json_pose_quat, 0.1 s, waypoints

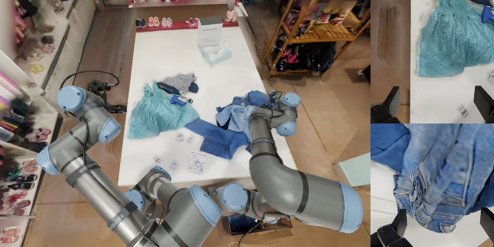R 351 -514 144, 0 0 -100, 73 -69 0, 87. L 375 293 400, 45 -3 -89, -2 -100 2, 87. Camera -100 -7 1069, 50 -3 -86, -7 -100 0
{"right": {"position": [0.351, -0.514, 0.144], "rotation": [0.001, -0.918, -0.396, -0.002], "gripper": 0.087}, "left": {"position": [0.375, 0.293, 0.400], "rotation": [0.013, 0.973, -0.007, 0.231], "gripper": 0.087}}

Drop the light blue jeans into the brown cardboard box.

{"right": {"position": [0.351, -0.514, 0.133], "rotation": [0.002, -0.917, -0.399, 0.000]}}
